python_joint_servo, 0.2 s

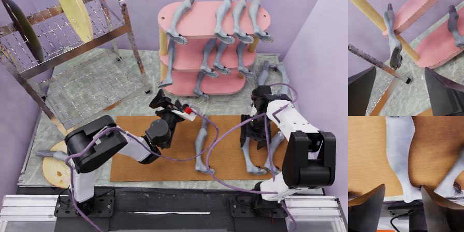R joints 0 86 55 -57 0 9, 220 -297 67, 4 -1 -100, -16 -99 0, 58. L joints -56 109 42 76 -41 47, 357 13 178, 96 -24 12, -11 -76 -64, 79. Camera -184 19 944, 52 -2 -86, 0 -100 3
right.servo_j([0.004, 1.509, 0.967, -0.997, 0.002, 0.163])
right.gripper.move(0.058)
left.servo_j([-0.978, 1.899, 0.737, 1.326, -0.723, 0.820])
left.gripper.move(0.079)

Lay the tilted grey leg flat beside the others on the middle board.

left.servo_j([-0.957, 1.864, 0.659, 1.402, -0.631, 1.032])
left.gripper.move(0.080)
